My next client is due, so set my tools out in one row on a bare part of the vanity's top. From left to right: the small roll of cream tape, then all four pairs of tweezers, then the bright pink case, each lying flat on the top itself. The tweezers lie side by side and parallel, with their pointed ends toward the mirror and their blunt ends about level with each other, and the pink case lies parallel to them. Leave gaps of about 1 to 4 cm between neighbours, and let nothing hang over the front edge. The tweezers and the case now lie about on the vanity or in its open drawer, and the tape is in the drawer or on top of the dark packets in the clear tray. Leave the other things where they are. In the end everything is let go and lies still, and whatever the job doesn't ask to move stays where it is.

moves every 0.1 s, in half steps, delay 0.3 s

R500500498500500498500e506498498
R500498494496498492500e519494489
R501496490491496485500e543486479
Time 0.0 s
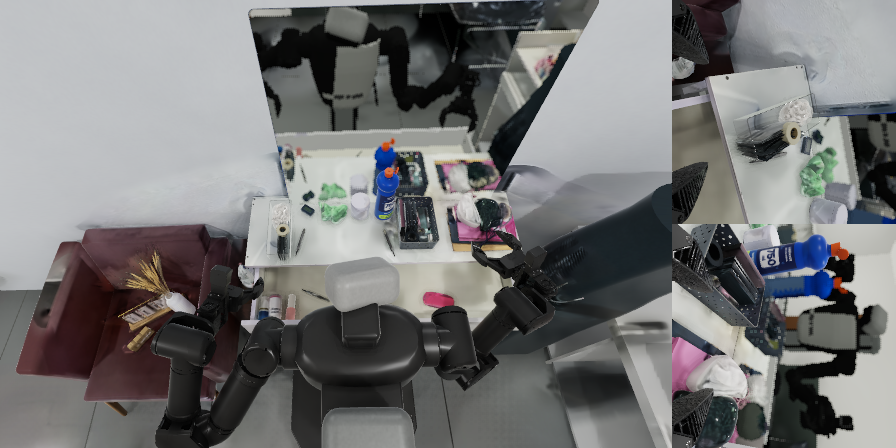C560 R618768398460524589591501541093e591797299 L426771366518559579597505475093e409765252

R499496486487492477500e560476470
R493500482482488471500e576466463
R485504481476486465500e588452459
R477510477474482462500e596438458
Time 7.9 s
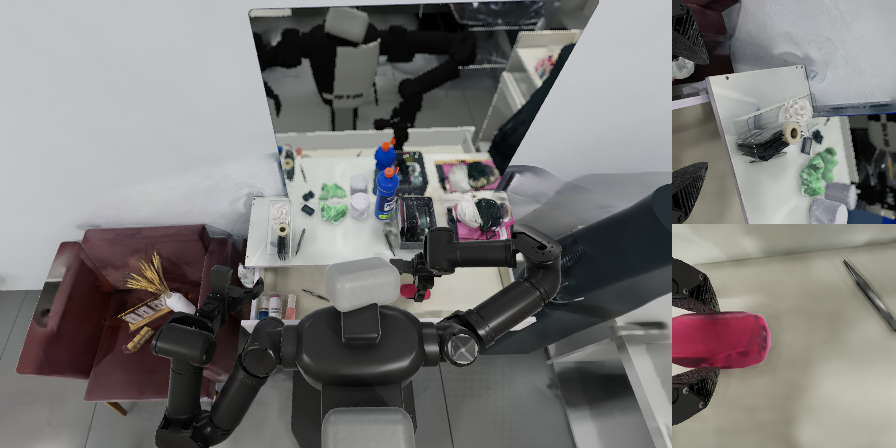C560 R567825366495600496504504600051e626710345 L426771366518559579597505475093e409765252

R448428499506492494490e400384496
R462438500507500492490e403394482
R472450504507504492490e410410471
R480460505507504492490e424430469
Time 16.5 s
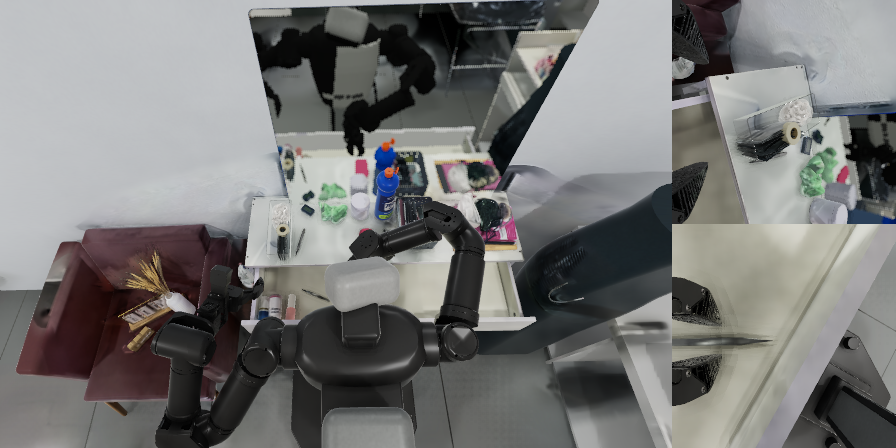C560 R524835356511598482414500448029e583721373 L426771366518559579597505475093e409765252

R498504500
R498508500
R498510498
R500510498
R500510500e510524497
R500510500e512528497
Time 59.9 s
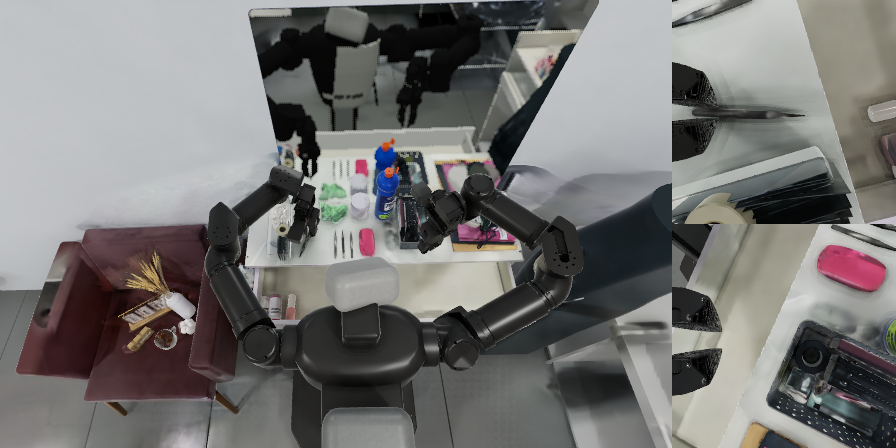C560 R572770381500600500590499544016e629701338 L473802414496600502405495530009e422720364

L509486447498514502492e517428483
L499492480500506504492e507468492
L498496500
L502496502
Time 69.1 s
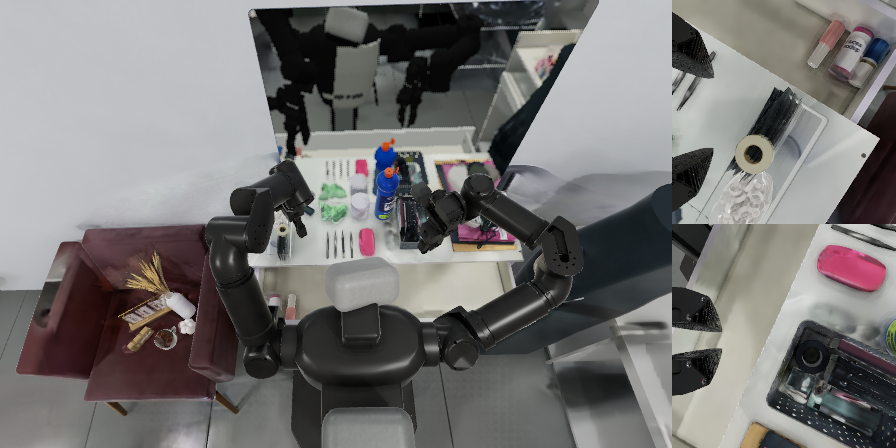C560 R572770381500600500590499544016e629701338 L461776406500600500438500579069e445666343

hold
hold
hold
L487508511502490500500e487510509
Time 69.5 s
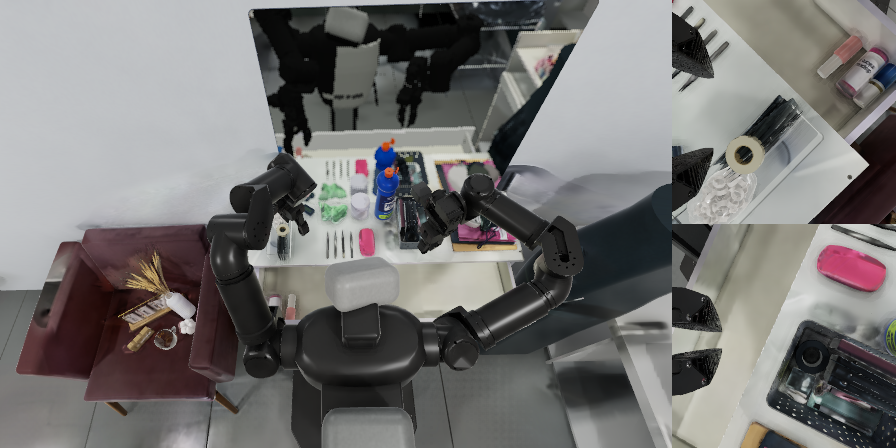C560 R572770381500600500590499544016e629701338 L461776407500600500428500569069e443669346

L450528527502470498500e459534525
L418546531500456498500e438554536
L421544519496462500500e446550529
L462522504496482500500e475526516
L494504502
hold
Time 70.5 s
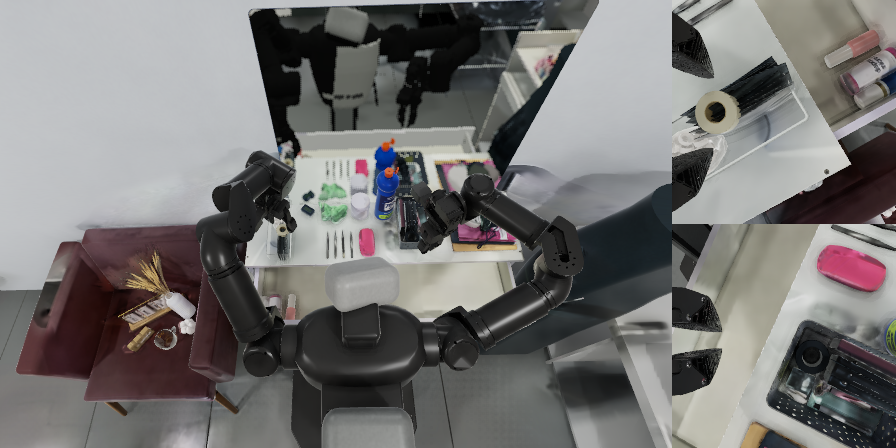C560 R572770381500600500590499544016e629701338 L448783412500600500413500549069e434677351

L502514500
L502516500
L500518498
L498516498e486512505
L498512498e484512503
L502506500500500498466
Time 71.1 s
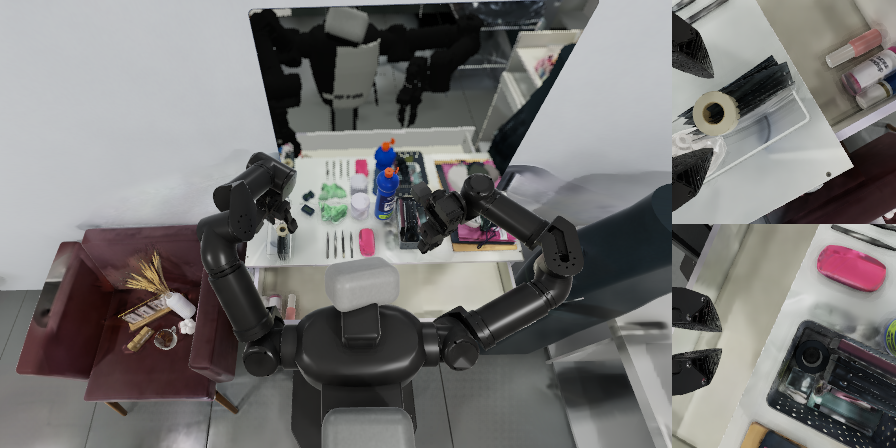C560 R572770381500600500590499544016e629701338 L448785412500600500413500549069e434678352

L500502500502500500466
L498500500500500500474
L500500500500500500490
L498500502500500500490
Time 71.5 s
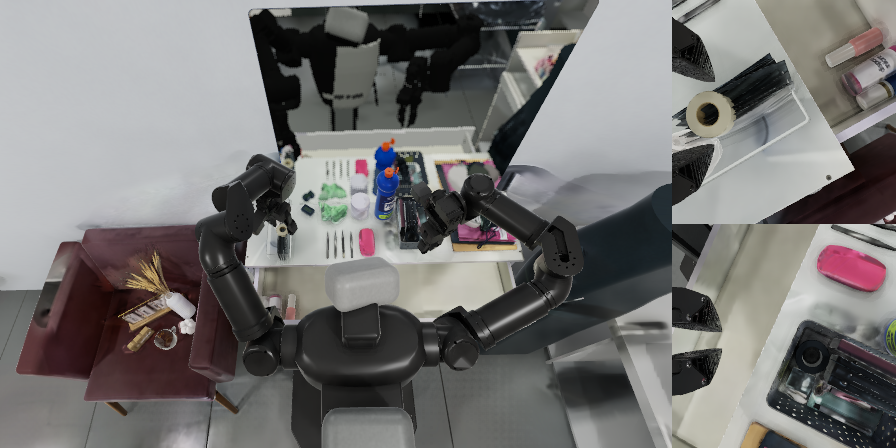C560 R572770381500600500590499544016e629701338 L448787412500600500413500549055e432680353

L500500500500500500490
L498496500
L498490500
L500480500
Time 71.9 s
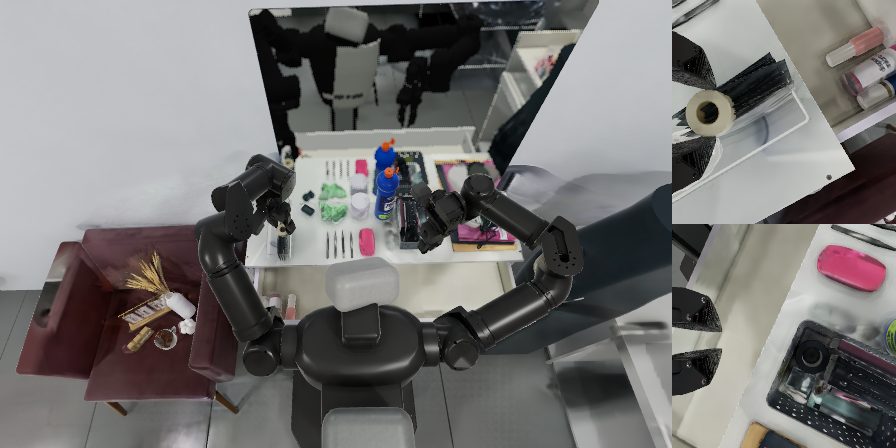C560 R572770381500600500590499544016e629701338 L448787412500600500413500549047e432679352

L500474502
L500472504
L500472504
L500482504
L502492502e494502498
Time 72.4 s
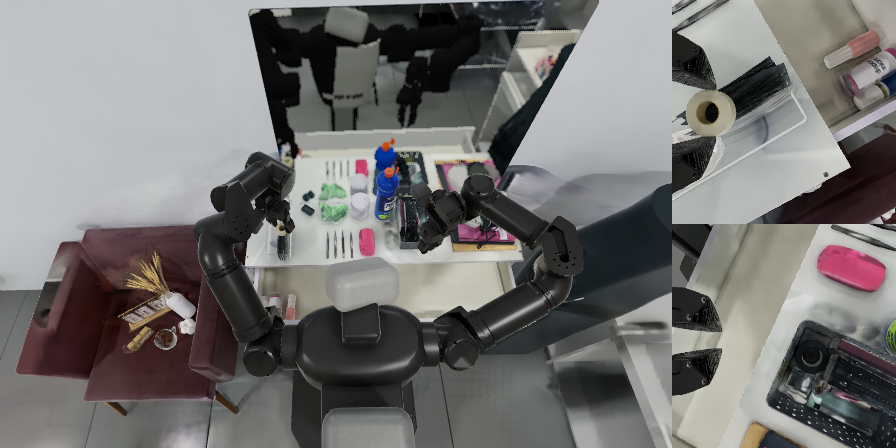C560 R572770381500600500590499544016e629701338 L448784411500600499413501548047e432678352

hold
hold
hold
hold
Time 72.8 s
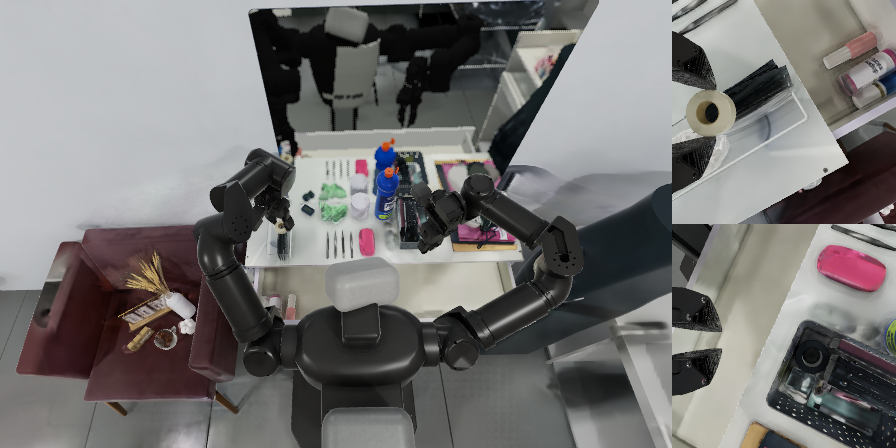C560 R572770381500600500590499544016e629701338 L448781412500600500413500549047e432677351

hold
L522494499e512494499
L573478489e542482499
L613468481e566472498
L595470484e558476494
L542486493e528488496
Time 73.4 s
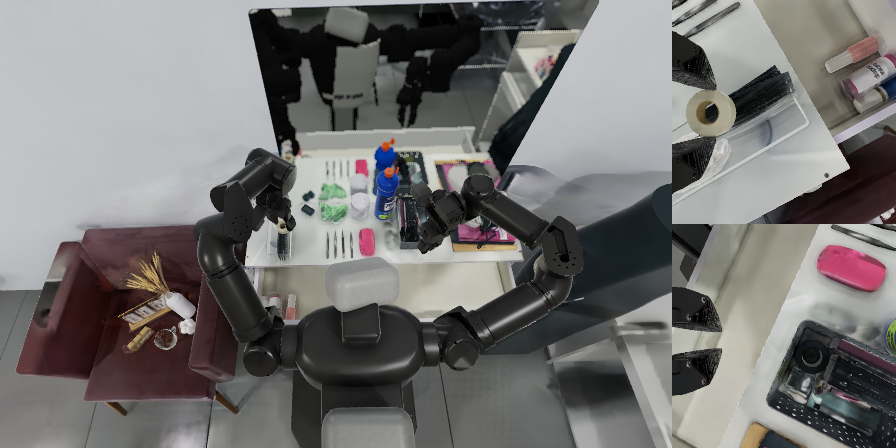C560 R572770381500600500590499544016e629701338 L452780411500600499412501548047e434677351

L506496500
hold
hold
hold
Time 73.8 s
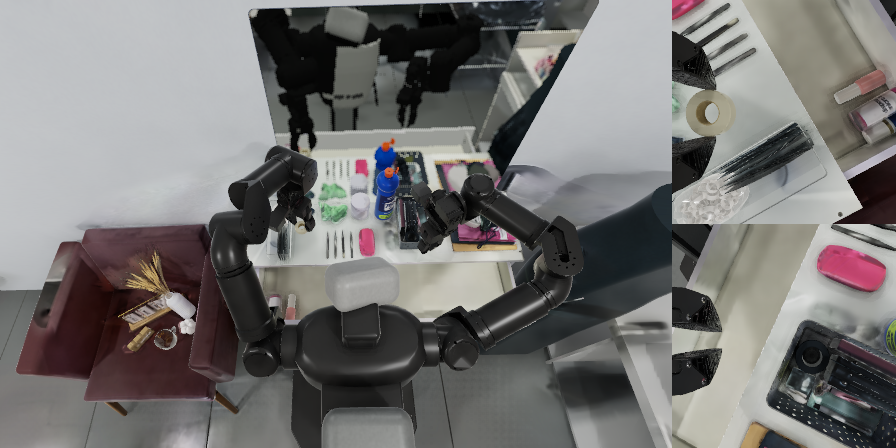C560 R572770381500600500590499544016e629701338 L467776408500600499413501549047e442674351

L506516500e498506506
L518556501500502500490e491526521
L534600494e482552539
L541622483e477566546
L541610475e478564539
L529574476e483546525
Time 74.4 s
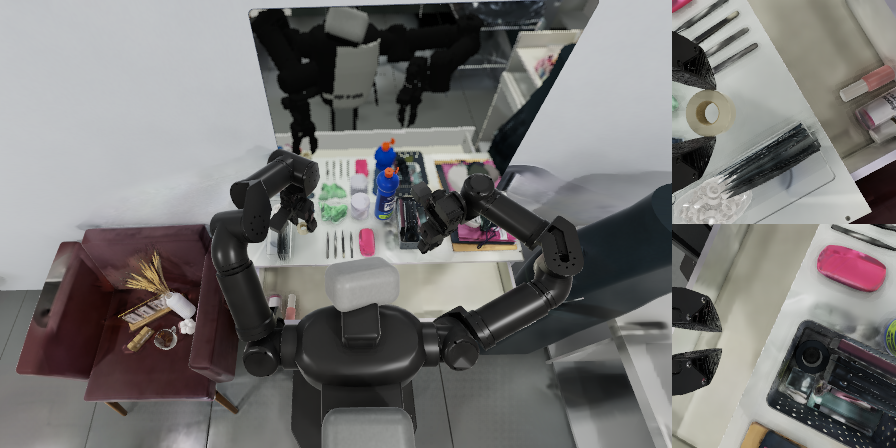C560 R572770381500600500590499544016e629701338 L468783410499600501413499549047e441677353

L515532485e493520510
L506506496
L504500500
hold
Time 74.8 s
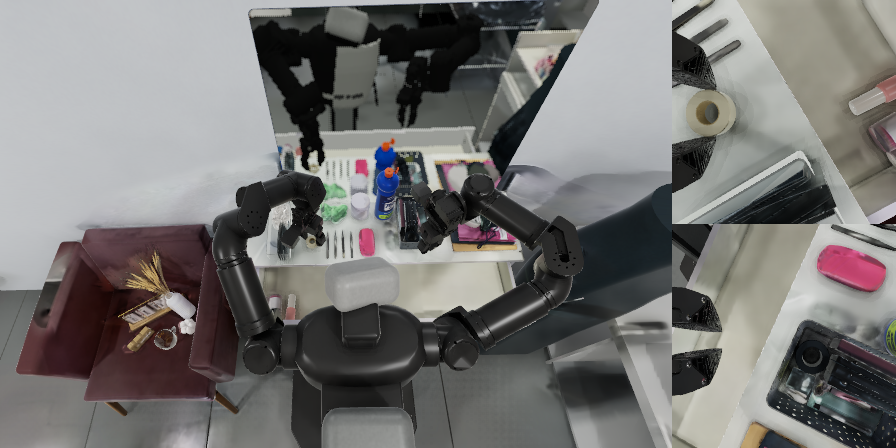C560 R572770381500600500590499544016e629701338 L474801406499600500413500549047e438687360

hold
L502506500
L502512500
L500508500500498500514
L500504498500498500512
L500498498500500500509e486512503
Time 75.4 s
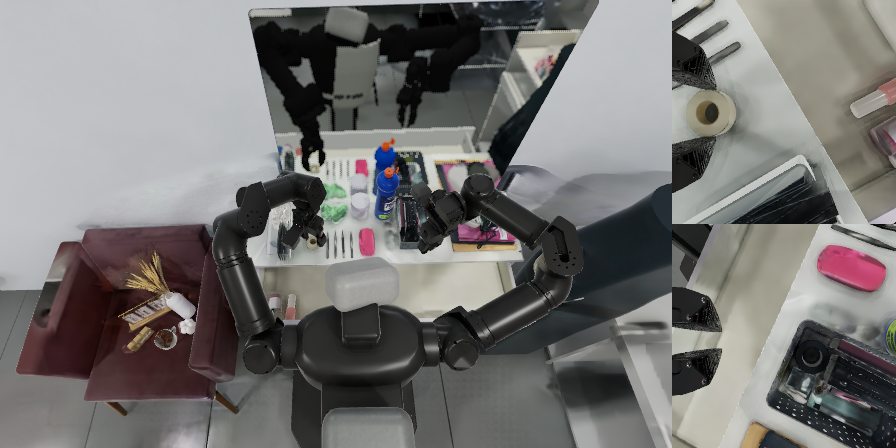C560 R572770381500600500590499544016e629701338 L475802407500600500413500549047e438688360

L498496500e484514503
L502486500
L500478500
L500472502
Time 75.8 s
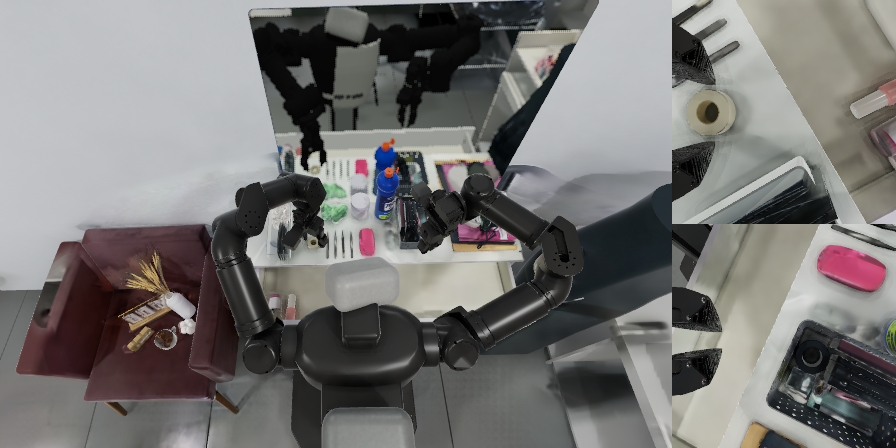C560 R572770381500600500590499544016e629701338 L475802406500600500413500549057e437689360

L500470504
L500482504
L500494502e492506500
Le492508502
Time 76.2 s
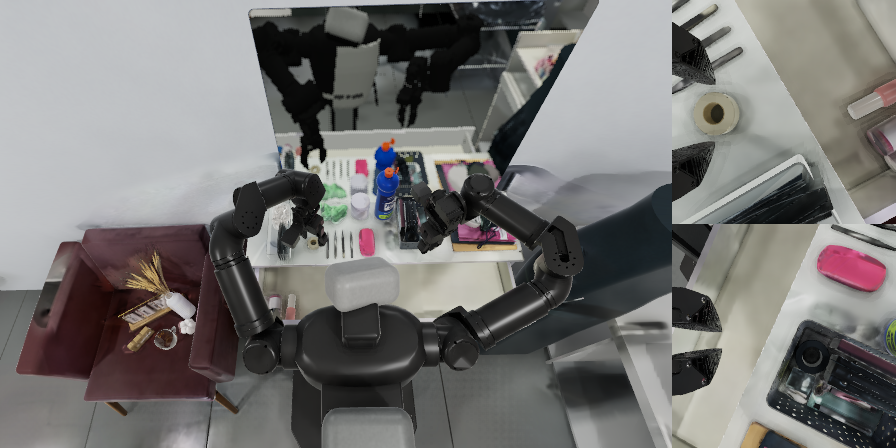C560 R572770381500600500590499544016e629701338 L475798406500600499413500549057e436688360

hold
hold
hold
hold
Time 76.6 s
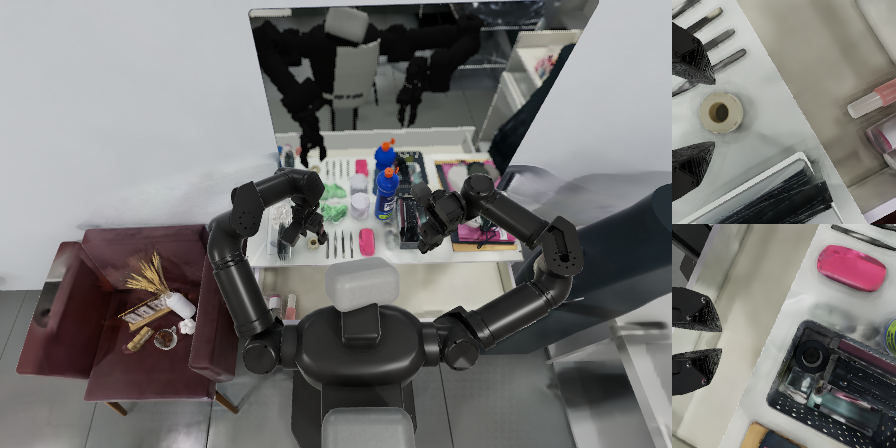C560 R572770381500600500590499544016e629701338 L475796406500600500413500549057e435687359

L490484499e498490494
L469446492e488464473
L445404483e477438447
L432384474e470428430
L436394468e470436430
L456428475e479458449
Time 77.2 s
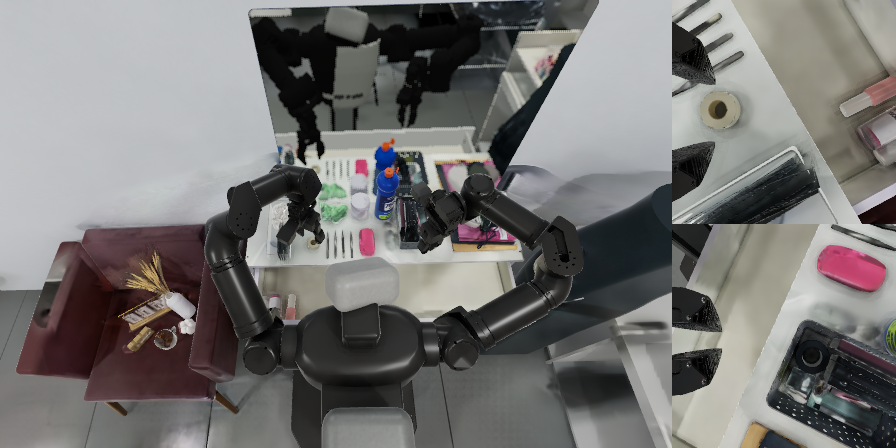C560 R572770381500600500590499544016e629701338 L471790404501600498413501549057e433684356

L479468489e491482477
L494494496
hold
hold
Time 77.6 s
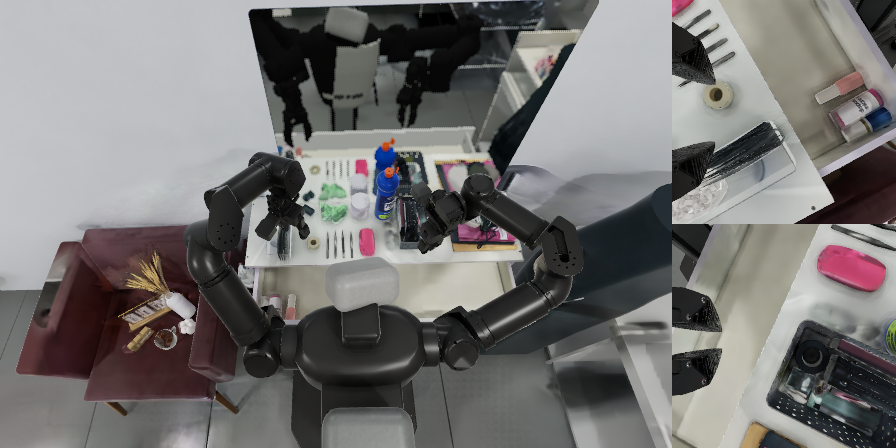C560 R572770381500600500590499544016e629701338 L461772399501600500413501549057e429673345

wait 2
L476502495500500502500e487498491
L421508479502498504500e454496465
L371518452502496504500e418498435
L363530426e401508418
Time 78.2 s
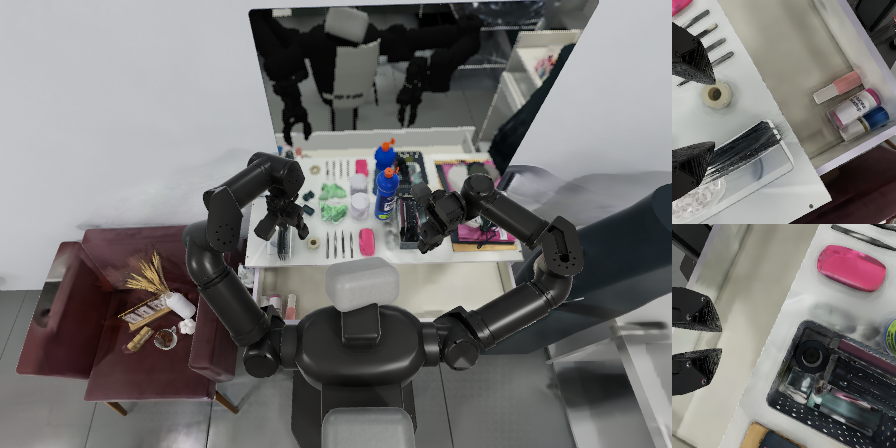C560 R572770381500600500590499544016e629701338 L460772399500600500413500549057e427673343

L397538420498500496500e411518423
L444532441496502494500e441518450
L482514473e477508479
L498502494
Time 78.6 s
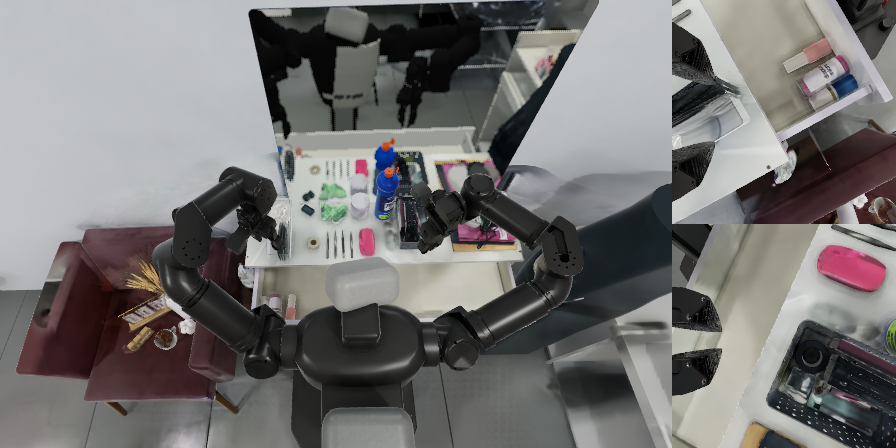C560 R572770381500600500590499544016e629701338 L436776389497600501412497548057e414673332

hold
hold
hold
hold
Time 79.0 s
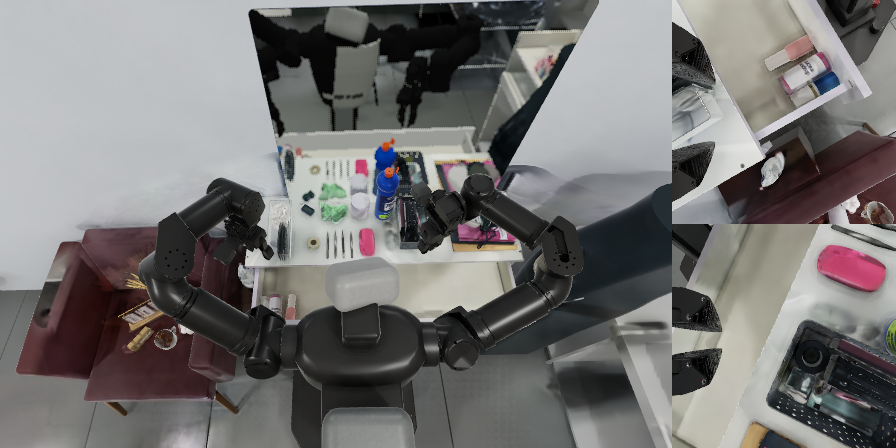C560 R572770381500600500590499544016e629701338 L432779384500600499413500549057e407675327

hold
hold
hold
hold
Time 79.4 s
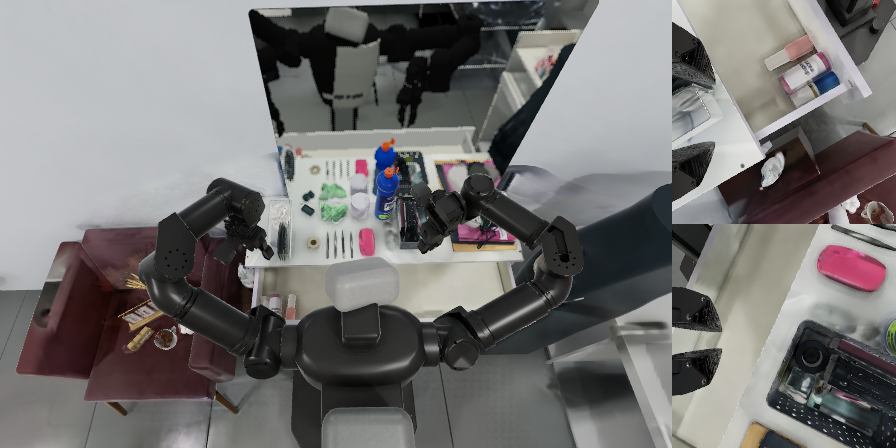C560 R572770381500600500590499544016e629701338 L432779384500600499413500549057e407675327

hold
hold
hold
hold
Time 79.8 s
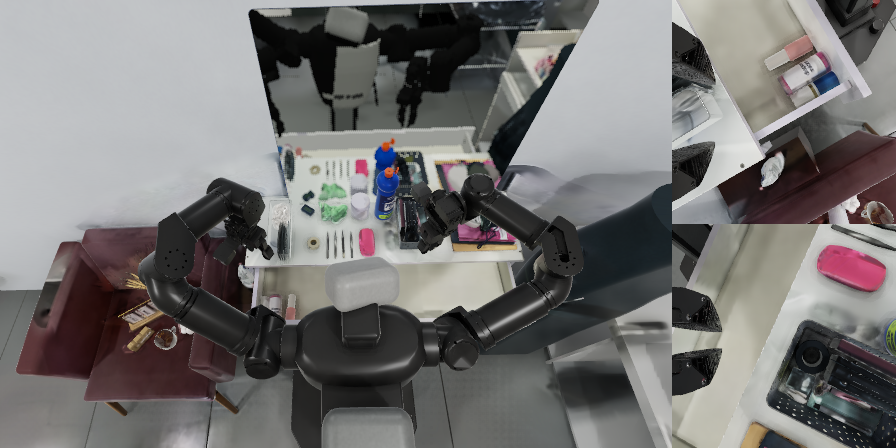C560 R572770381500600500590499544016e629701338 L432779384500600499413500549057e407675327

hold
hold
hold
hold
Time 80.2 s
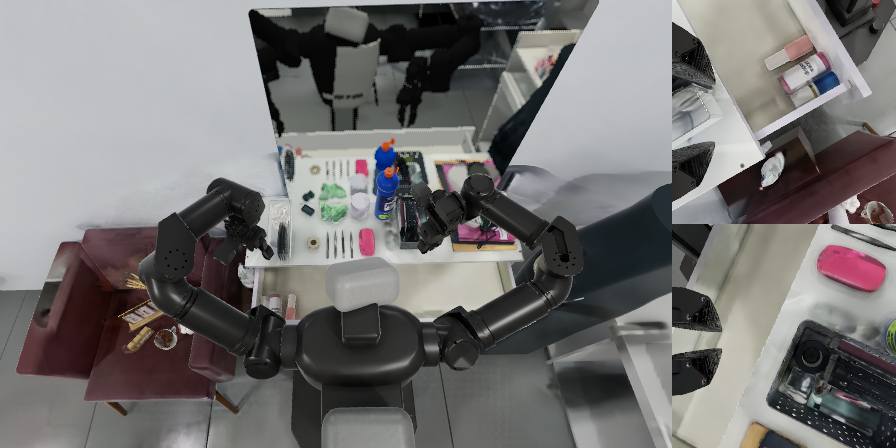C560 R572770381500600500590499544016e629701338 L432779384500600499413500549057e407675327

done
